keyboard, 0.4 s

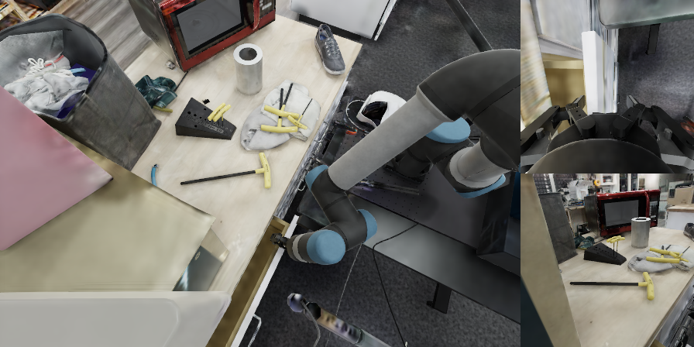R 87 879 115, -23 97 12, 85 26 -45, 85. Camera 798, 0 92 40, 100 0 0

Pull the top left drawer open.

> d27 r1 s14
